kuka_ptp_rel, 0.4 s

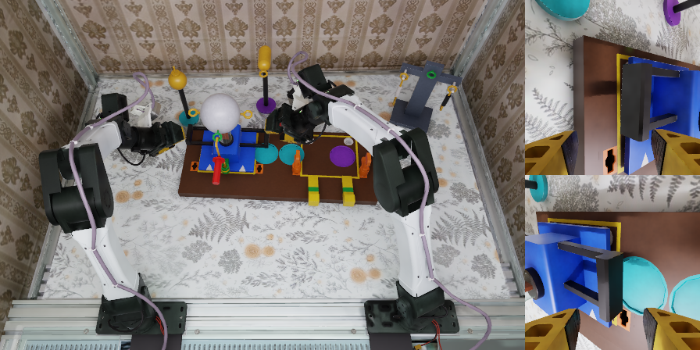R joints 25 126 103 -39 -30 36, 446 -9 101, 17 63 -76, -1 -77 -64, 42. L joints 10 112 75 -28 43 -8, 443 259 80, 40 -63 -67, -2 -74 68, 48. Camera -171 2 959, 50 3 -87, 0 -100 -3

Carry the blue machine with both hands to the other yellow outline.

R: GRIP(42.6)
L: PTP_REL {A1 -0.08, A2 -0.08, A3 -0.07, A4 0.33, A5 0.01, A6 -0.01}
L: GRIP(48.4)
